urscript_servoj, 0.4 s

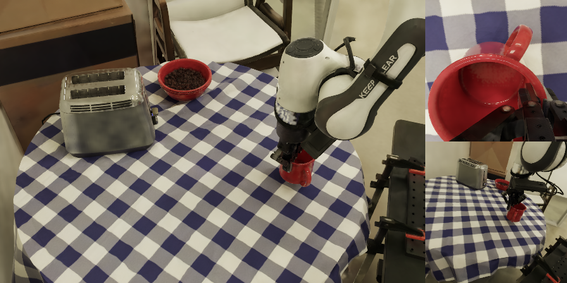R joints 14 10 -9 -146 1 156 31, 445 32 95, -3 -1 -100, 44 90 -2, 4. Camera 406 779 933, 20 -66 -72, -96 -30 0
servoj([0.2358, 0.1749, -0.1570, -2.5515, 0.0139, 2.7157, 0.5407])
rq_move(242)

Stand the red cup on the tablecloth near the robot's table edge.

servoj([0.2531, 0.1216, -0.1569, -2.7144, -0.0012, 2.8577, 0.5797])
rq_move(255)
